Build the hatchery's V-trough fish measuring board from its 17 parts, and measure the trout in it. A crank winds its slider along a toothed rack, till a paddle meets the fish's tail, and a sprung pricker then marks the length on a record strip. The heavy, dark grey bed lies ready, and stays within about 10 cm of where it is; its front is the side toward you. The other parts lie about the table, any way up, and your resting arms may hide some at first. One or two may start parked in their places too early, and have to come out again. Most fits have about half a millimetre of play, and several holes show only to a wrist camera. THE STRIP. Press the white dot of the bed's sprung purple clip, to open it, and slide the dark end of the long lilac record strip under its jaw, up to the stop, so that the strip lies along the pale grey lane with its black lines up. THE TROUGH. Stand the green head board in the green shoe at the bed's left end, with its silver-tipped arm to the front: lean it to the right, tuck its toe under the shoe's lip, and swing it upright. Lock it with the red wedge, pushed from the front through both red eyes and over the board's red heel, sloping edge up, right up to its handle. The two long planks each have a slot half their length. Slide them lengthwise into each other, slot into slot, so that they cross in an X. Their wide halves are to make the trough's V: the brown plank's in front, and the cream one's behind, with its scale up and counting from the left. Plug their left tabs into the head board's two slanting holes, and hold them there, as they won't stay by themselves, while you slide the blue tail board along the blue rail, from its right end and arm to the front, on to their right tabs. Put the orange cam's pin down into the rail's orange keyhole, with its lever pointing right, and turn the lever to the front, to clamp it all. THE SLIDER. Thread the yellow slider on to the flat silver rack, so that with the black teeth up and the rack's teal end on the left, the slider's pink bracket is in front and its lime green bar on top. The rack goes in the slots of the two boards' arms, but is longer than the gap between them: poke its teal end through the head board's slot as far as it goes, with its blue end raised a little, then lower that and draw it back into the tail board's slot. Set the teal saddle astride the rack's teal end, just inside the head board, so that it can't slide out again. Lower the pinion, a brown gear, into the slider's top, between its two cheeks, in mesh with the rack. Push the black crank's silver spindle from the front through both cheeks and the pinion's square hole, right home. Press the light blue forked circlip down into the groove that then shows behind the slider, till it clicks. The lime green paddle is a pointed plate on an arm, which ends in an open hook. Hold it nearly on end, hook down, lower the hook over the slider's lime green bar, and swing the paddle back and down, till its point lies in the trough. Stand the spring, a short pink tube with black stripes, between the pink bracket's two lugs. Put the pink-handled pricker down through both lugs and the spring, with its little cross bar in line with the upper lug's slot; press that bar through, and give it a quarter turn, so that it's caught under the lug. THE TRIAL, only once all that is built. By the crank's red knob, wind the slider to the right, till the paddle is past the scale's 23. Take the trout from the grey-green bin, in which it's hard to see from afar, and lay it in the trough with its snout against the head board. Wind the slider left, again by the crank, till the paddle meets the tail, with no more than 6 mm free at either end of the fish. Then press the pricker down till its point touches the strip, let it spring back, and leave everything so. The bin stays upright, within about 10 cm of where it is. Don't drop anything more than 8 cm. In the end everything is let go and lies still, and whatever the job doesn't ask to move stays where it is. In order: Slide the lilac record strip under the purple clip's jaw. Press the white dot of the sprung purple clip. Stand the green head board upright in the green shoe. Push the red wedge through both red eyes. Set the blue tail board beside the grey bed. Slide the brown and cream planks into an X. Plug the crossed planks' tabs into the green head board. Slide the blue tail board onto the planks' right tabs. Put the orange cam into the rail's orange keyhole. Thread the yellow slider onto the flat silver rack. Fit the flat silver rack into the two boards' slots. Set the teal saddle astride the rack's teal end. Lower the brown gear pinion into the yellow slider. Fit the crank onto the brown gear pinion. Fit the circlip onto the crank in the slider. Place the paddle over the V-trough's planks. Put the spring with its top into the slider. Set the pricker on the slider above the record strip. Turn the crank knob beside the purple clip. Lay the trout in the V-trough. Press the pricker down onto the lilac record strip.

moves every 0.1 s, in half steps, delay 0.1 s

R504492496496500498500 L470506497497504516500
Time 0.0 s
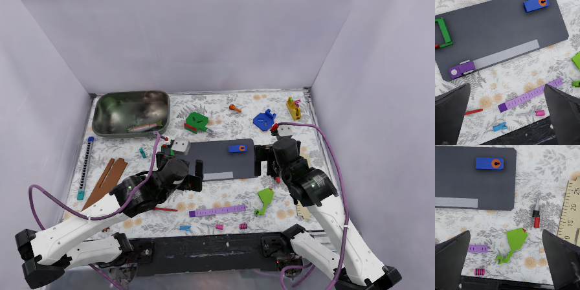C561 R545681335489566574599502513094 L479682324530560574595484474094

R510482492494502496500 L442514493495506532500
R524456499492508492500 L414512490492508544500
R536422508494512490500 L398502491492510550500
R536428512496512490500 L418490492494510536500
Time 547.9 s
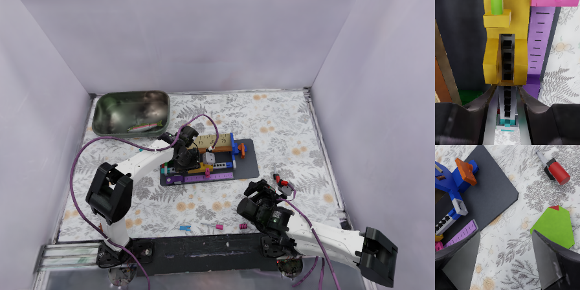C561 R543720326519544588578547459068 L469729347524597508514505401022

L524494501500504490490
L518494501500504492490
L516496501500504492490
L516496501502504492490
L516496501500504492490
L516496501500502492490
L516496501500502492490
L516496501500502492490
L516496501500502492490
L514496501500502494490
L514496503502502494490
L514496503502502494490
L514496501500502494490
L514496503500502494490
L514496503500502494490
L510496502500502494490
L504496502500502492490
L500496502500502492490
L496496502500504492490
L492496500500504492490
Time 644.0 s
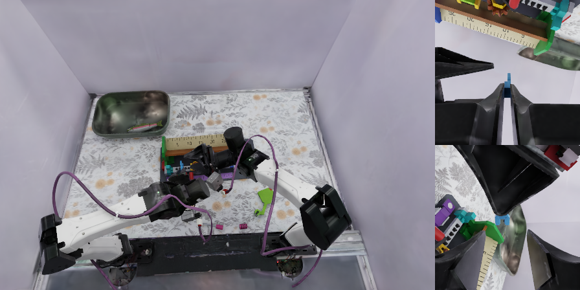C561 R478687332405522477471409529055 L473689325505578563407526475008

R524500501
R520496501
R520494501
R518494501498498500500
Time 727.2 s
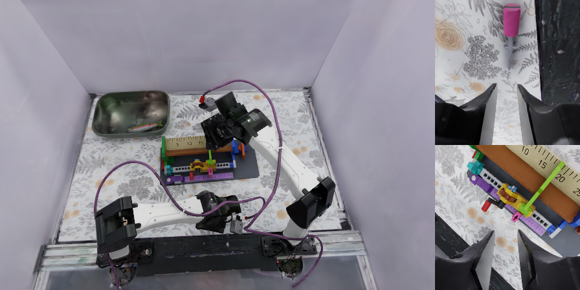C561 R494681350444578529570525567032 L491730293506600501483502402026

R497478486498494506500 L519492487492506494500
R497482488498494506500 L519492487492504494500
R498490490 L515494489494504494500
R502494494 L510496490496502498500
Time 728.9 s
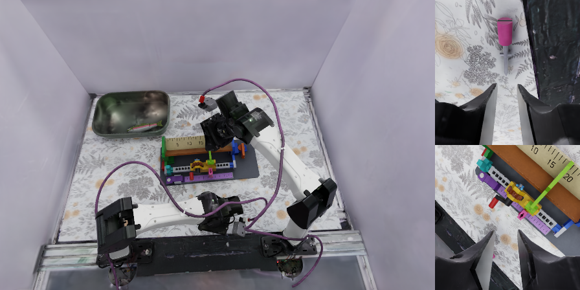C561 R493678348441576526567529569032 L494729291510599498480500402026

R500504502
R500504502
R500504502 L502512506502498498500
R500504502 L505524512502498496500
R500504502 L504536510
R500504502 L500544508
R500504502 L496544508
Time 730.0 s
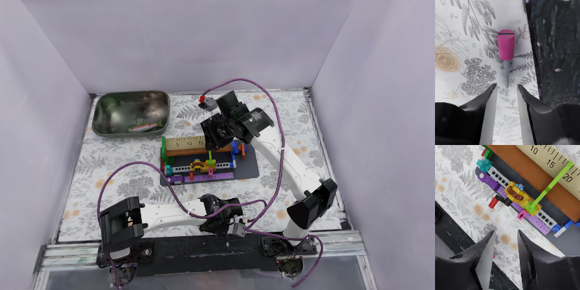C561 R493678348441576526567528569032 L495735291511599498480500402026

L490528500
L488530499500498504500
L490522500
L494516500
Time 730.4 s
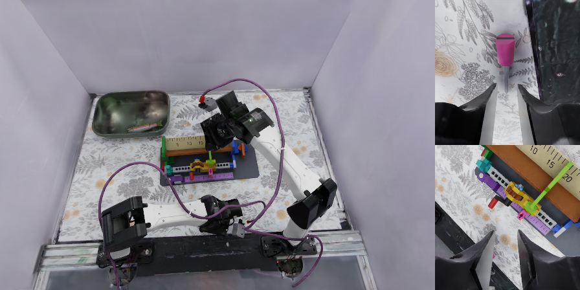C561 R493678348441576526567528568032 L494738291510599498480500402026

L494512500
L492510500
L492510500
L492508500
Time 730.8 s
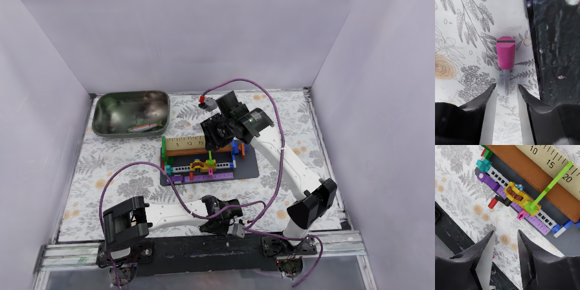C561 R493678348441576526567528569032 L494739291510599498480500402026

L492506500
L496504502
hold
hold
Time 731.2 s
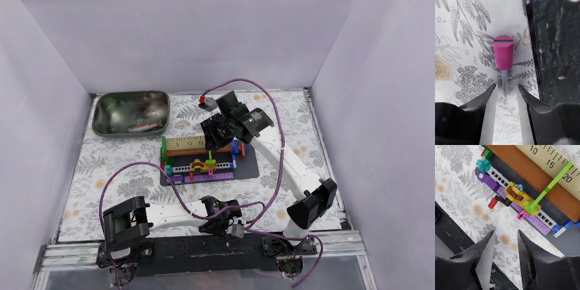C561 R493678348441576526567528569032 L493740291509600498480500402026

hold
hold
L500498500500500500474
L500498500500500500474
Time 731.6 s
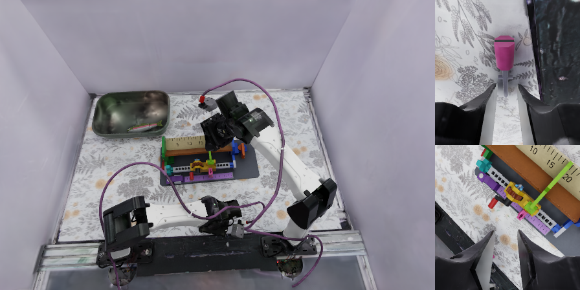C561 R493678348441576526567528569032 L493740291509600498480500402021

L500498500500500500484
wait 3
L492486498500500504496
L486472497498500506496
L494454500500500502496
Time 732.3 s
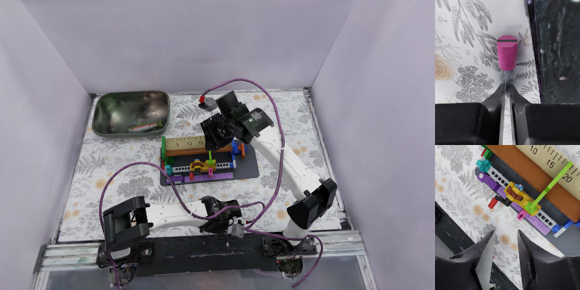C561 R493678348441576526567528569032 L493740291509600498481500402005

L506436502
L514438507502500492496
L516448507502500490496
L508462504502500492496
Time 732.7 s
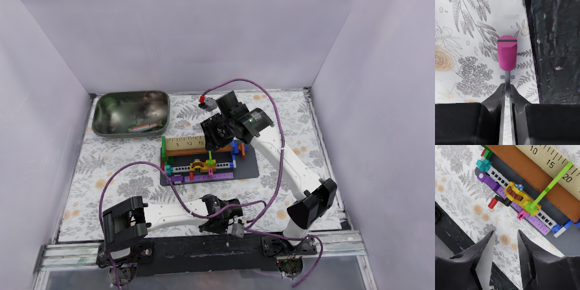C561 R493678348441576526567528569032 L493736291507600498481499402005

L504472502
L506476504
L508476504
L508476504
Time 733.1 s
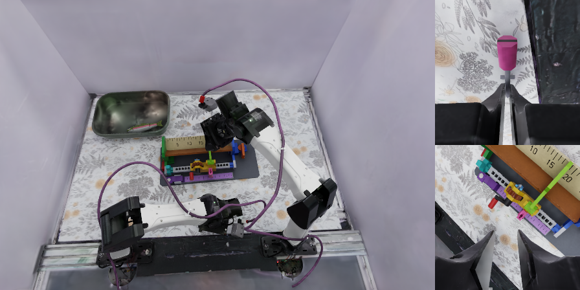C561 R493678348441576526567528569032 L492735291507600498481499402005

L510480504
L506488504
hold
hold
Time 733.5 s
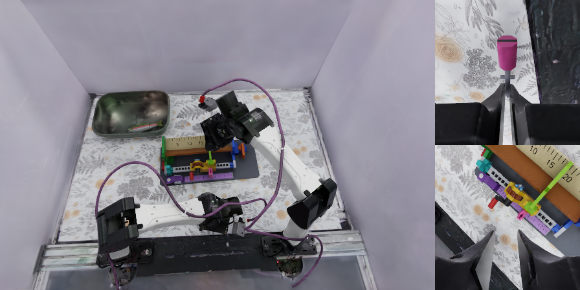C561 R493678348441576526567528569032 L494732291510599499481501402005

L500504500
L500504498
L500504498
L500504498
L500504498
L500504498
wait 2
L509496514507494488495
L519486529511490476495
L524474553518484465495
L527462575520480457495
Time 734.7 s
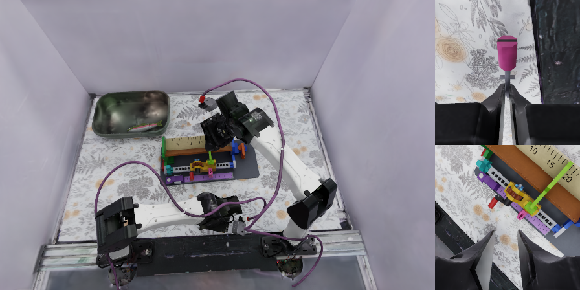C561 R493678348441576526567528569032 L494731293514599501482503402005

L523468563518482465495
L523470569518484467495
L521474571518486467495
L515478569513488471495
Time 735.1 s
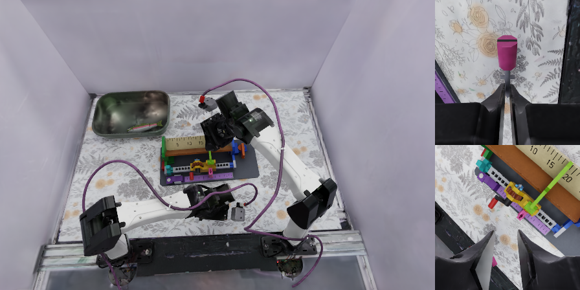C561 R493678348441576526567528569032 L496726302530595510492513401005

L512466581518486467495
L514458583522488463495
L513460573520492465495
L504450578524490461495
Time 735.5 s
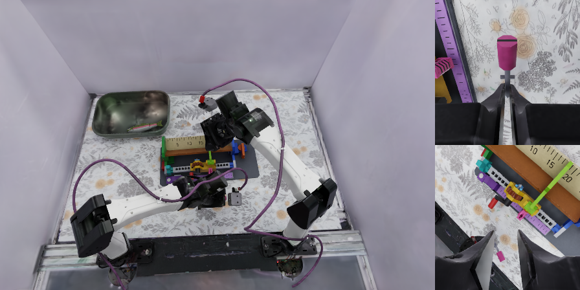C561 R493678348441576526567528569032 L496722314540589520504520402005

L504440584528488457495
L496434582530486451495
L494428580530484447495
L495426570533486445495
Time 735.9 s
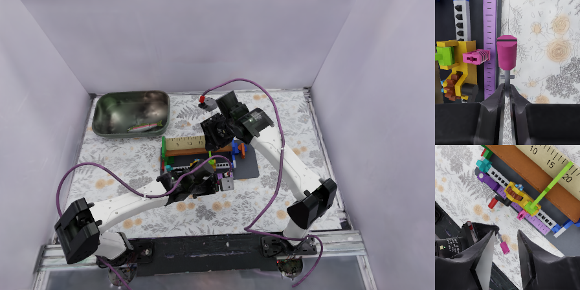C561 R493678348441576526567528569032 L492715325551579534518529406005

L499426562533486445495
L501428558531486443495
L503428556531486441495
L505426566529484439496
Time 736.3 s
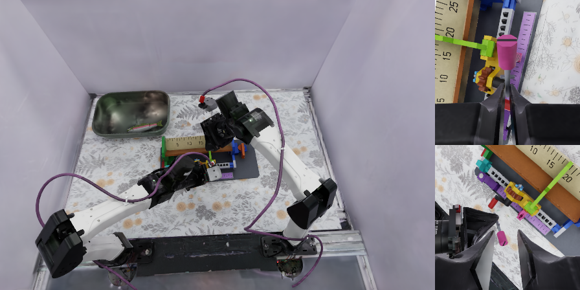C561 R493678348441576526567528569032 L488708333561562549533536413005

L507424572529482439496
L509432568526486449495
L510444554522490461495
L510458541515494471495
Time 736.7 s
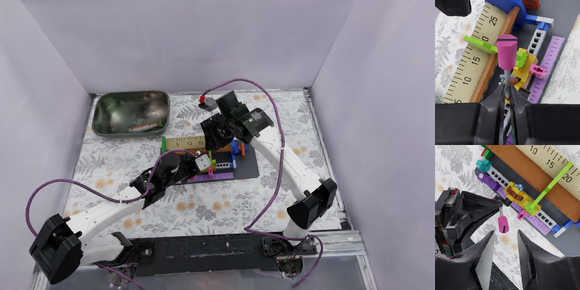C561 R493678348441576526567528569032 L485702342566542562550537421005

L509472532511496476495
L505486528507498482495
L503494526507498484495
L503498522505498486495
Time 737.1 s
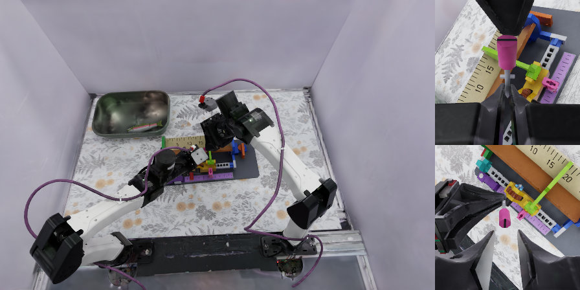C561 R493678348441576526567528569032 L485697347567534566555536425005

L503498522505498486495
L505496518505498488495
L505498514505500488495
L508498508504500490495
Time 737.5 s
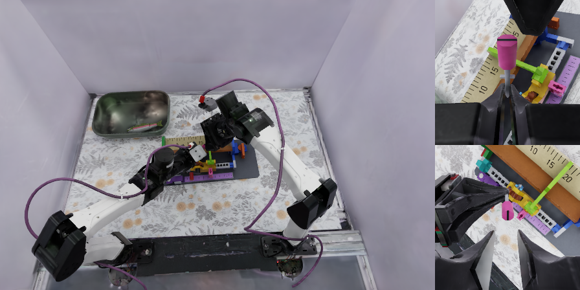C561 R493678348441576526567528569032 L484697349566532568558536427005

L508498506502502490495
L506500504502502492495
L506502504502502492495
L506502504502502494495
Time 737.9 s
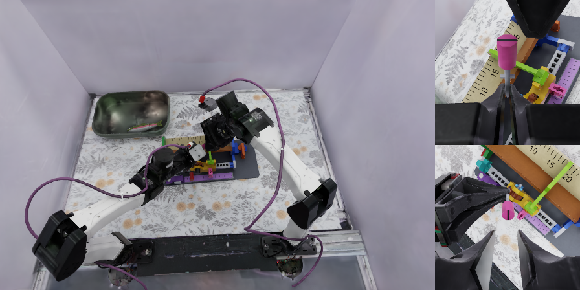C561 R493678348441576526567528569032 L484697350567530568558535427005

L506498502
L504492502
L502492502
L500496500
